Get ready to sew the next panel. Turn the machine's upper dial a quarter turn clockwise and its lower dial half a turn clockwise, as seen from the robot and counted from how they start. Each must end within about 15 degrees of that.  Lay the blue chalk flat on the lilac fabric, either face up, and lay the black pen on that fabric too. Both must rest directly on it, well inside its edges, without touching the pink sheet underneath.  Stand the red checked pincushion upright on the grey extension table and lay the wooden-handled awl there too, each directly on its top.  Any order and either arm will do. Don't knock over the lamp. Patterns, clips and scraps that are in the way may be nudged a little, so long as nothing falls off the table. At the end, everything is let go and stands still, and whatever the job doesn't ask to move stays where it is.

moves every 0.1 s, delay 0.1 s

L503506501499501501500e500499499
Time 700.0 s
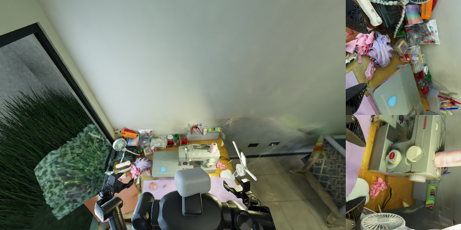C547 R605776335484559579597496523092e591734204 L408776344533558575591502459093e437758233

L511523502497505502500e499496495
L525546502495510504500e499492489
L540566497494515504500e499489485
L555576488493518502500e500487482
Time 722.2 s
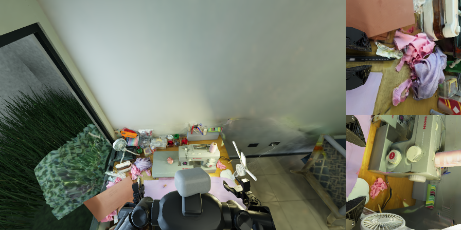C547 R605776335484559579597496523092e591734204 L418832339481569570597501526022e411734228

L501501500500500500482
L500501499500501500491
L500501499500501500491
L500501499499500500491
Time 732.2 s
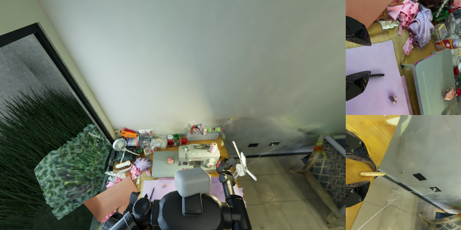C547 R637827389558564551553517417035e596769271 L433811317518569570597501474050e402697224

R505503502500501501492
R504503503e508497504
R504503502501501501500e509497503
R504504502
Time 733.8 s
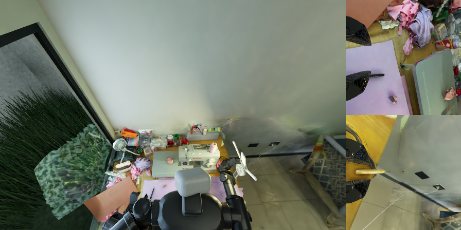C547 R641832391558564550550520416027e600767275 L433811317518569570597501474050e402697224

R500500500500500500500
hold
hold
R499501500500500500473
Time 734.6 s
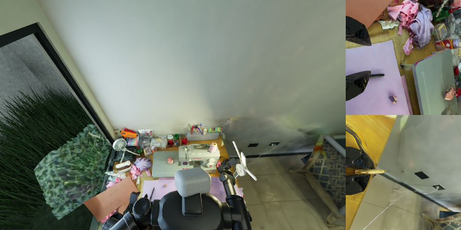C547 R641833391558564550550520416007e600767275 L433811317518569570597501474050e402697224

R500500500500500500494
R499494500
R498488500
R496481499499498498494
R495477497499497495494
R496485498499497496494
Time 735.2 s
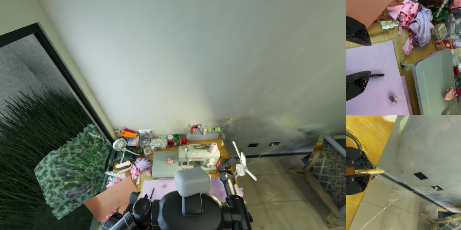C547 R640827391559564550552518416007e600767274 L433811317518569570597501474050e402697224

R497496499
hold
hold
hold
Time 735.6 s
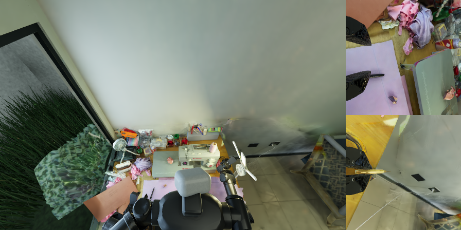C547 R639825391559563551554516417007e601767272 L433811317518569570597501474050e402697224

R500499500501499500494e500500498
R496497499502496498494e499501492
R492494497503493495494e497502484
R486492494504489494494e495502475
R480490490504485492494e493502467
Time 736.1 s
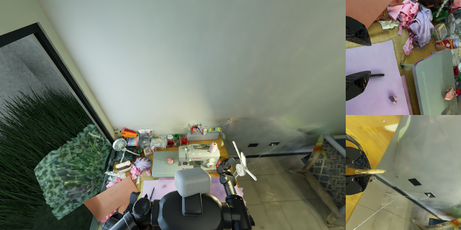C547 R636823390558558558561516423007e601767267 L433811317518569570597501474050e402697224

R477487484504483490494e492500460
R473485479503481489494e491497454
R470484474502479488494e491493450
R469482468501478487494e490489447
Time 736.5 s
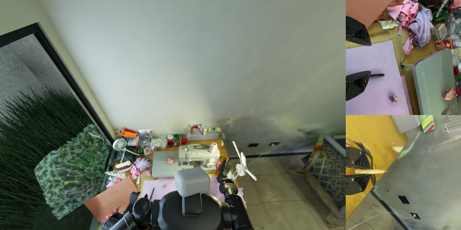C547 R626816385548546575581509443007e598766252 L433811317518569570597501474050e402697224

R468482462499478487494e489484445
R469483457496478486494e489479445
R471484453494478485494e489474447
R475485451492479485494e489470449
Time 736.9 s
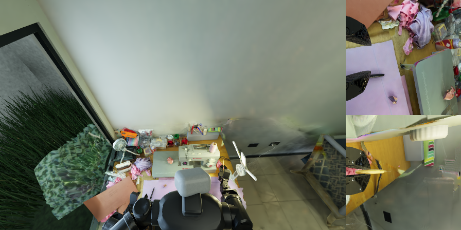C547 R612809371529540587596489473007e594759231 L433811317518569570597501474050e402697224

R479487449490481486494e490467453
R484488450490483487494e490465458
R488489452489485487494e491465463
R493492455488488488494e492467469
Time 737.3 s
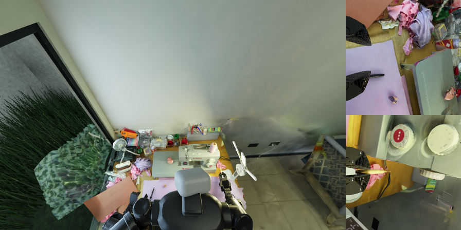C547 R603803352513548587595468503007e590747214 L433811317518569570597501474050e402697224

R496491461489490490494e493470475
R498492468491492492494e494474480
R500494476493495494494e495480486
R501497485496497497494e497488492
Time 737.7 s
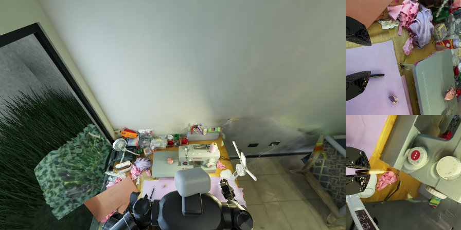C547 R601800338509558581588458521007e587736204 L433811317518569570597501474050e402697224

R501498494e499495497
R501499498
hold
hold
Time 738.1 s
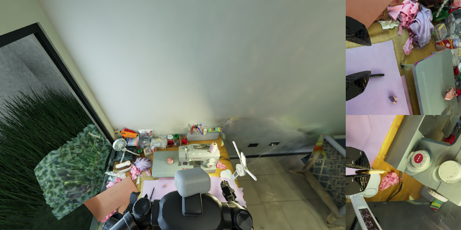C547 R601800335508560580587457524007e587734203 L433811317518569570597501474050e402697224

hold
R496501502e501503502
R485505510500497504494e504511507
R466508522501493509494e508521515
R451509531501489512494e512530524
R435508536501485514494e516536533
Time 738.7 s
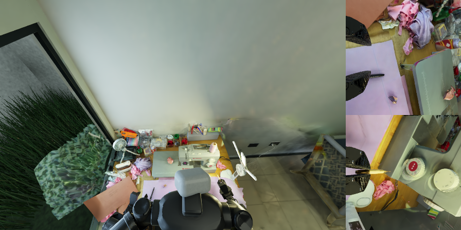C547 R593802340499560580589464529007e589739207 L433811317518569570597501474050e402697224

R424505539501481515494e518539541
R417502538500478514494e520539550
R415499534499476512494e522537557
R417496528499474510494e523532563
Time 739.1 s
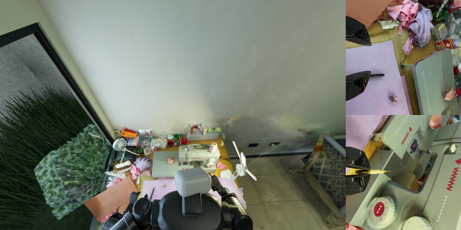C547 R562805354465558574583482553007e596753223 L433811317518569570597501474050e402697224

R424496520498473508494e523525566
R436498512496473504494e523517567
R450500507495475500494e522510566
R464501504496478497494e521503561
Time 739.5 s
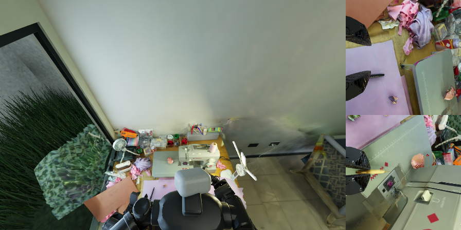C547 R533805360436557552559493581007e605762248 L433811317518569570597501474050e402697224

R477503501495480496494e519497555
R488505501495484495494e516494547
R497505503496488495494e513492538
R500504501497491496494e510492528
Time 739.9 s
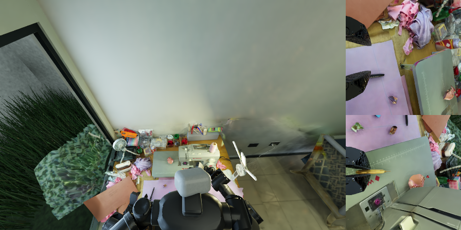C547 R525807360428563529536498593007e612761268 L433811317518569570597501474050e402697224

R503503501498495497494e506495517
R502501501e502498507
hold
hold
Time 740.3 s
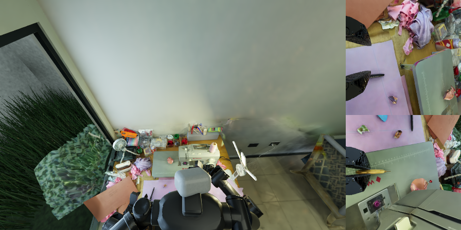C547 R525807360428566523530499595007e615760274 L433811317518569570597501474050e402697224

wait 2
R500505500
R500509500
R500508500
R499505499
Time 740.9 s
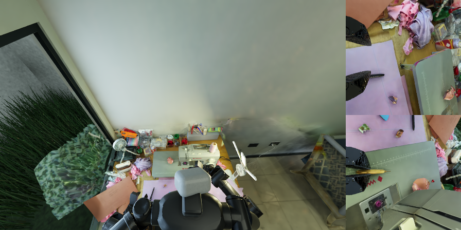C547 R525809360429566523530499595007e615760274 L433811317518569570597501474050e402697224

R499502499500500500515
R499501499500500500515
R499501500500500500513
R499500500500500500506
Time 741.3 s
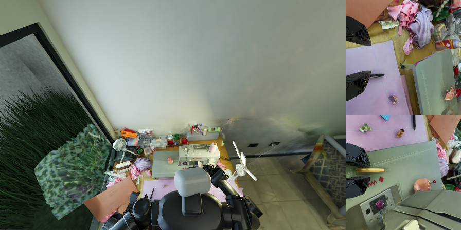C547 R525810360429566523530499595017e614760274 L433811317518569570597501474050e402697224

hold
hold
hold
hold
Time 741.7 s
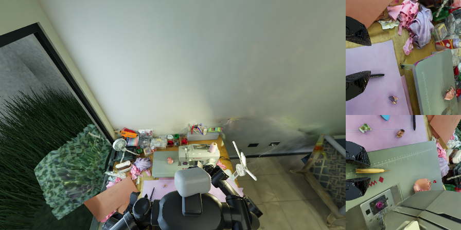C547 R525810360429566523530499595021e614760274 L433811317518569570597501474050e402697224

R500492500
R500484500
R506477496507505499540
R514476492513511498540
R516479483514512497540
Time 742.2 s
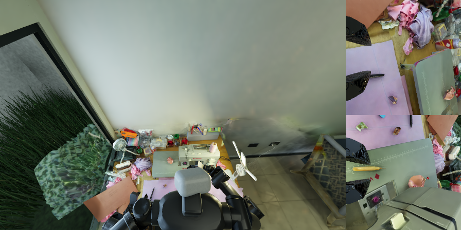C547 R527803360431565532535492593038e616759270 L433811317518569570597501474050e402697224

R517480482514512497522
R516480482514512497511
R515481481513512497500
R515480481513512498500
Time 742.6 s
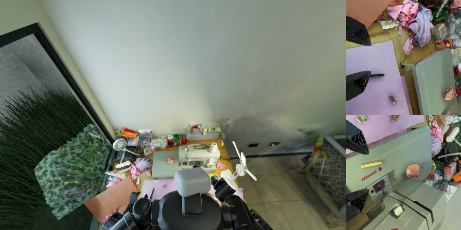C547 R534794356443558558551470581068e619754250 L433811317518569570597501474050e402697224

R515480481513512498500
R516482481513512497500
R514482481513512497500
R506492485506506499500
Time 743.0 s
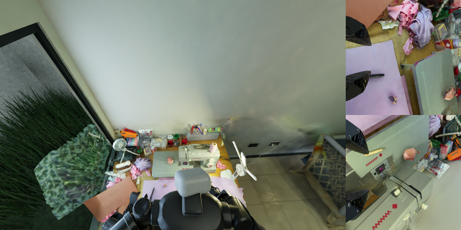C547 R541784351458545579563452561069e620746234 L433811317518569570597501474050e402697224

R499502490
R500502498
hold
hold
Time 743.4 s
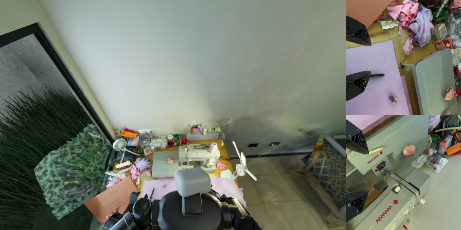C547 R541783348461543581564450558069e620743229 L433811317518569570597501474050e402697224

R503503502501501499500e500500501
R510508510504504498500e499503502
R519515520509507497500e497505503
R529521527512510496500e495508504
R539525528514512495500e494510505
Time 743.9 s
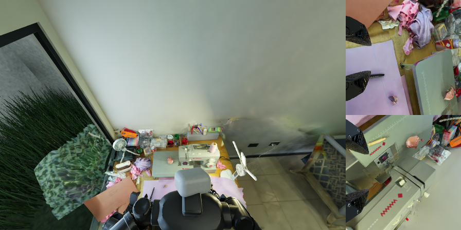C547 R547786353468536588567443548069e619744230 L433811317518569570597501474050e402697224

R544525525516513495500e493511506
R549525520515514496500e493511507
R550523514514514497500e493511507
R547518508514512498500e493510507
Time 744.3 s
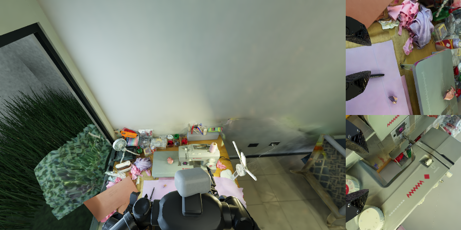C547 R565795362487516598570432520069e617748232 L433811317518569570597501474050e402697224

R541515503512510498500e494509507
R533512500508508498500e495507506
R520507499505505499500e497505504
R508503500502502500500e498502502
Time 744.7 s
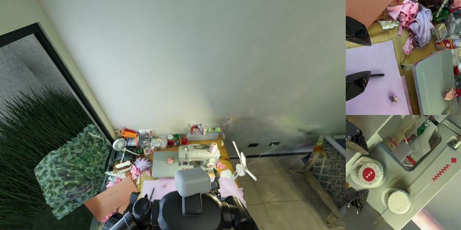C547 R580800363500501600570429500069e615751234 L433811317518569570597501474050e402697224

hold
hold
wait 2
R501499507
R501500511
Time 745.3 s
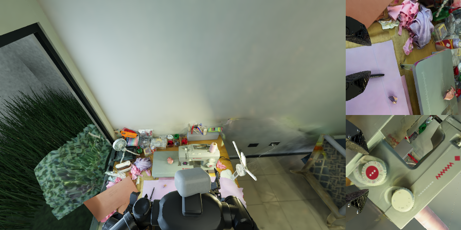C547 R581800363501500600570429499069e614752235 L433811317518569570597501474050e402697224

R502499512
R502500510
R502500506
R501500505
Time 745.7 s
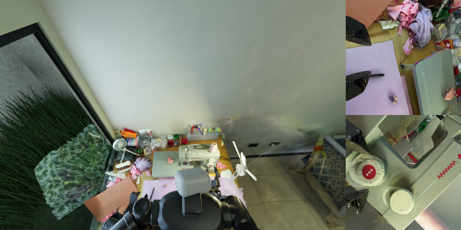C547 R581800367501500600570429499069e614753237 L433811317518569570597501474050e402697224

R501501505
R501500506
R500500505
R500500505
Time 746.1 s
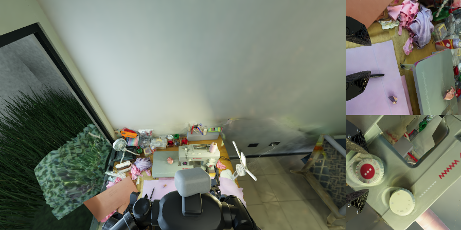C547 R582800369501500600570429499069e614754238 L433811317518569570597501474050e402697224

R500501504
R500501502500500500469
R500501501500500500469
R499501500500500500475
